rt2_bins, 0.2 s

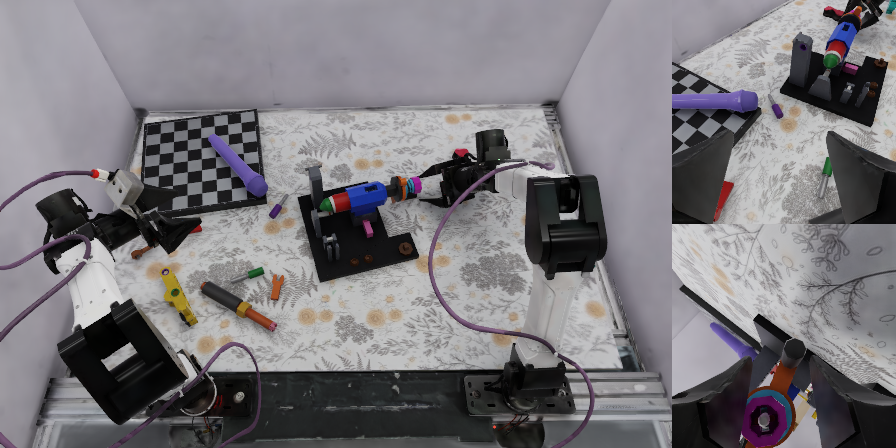R 462 -168 55, 43 52 -74, -77 -22 -60, 47. L 299 323 235, 65 -75 -9, -76 -66 1, 79. Camera -181 24 963, 51 2 -86, 0 -100 -2

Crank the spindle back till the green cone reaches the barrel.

0 129 128 128 128 128 128 128 128 128 128 128 128 128 37
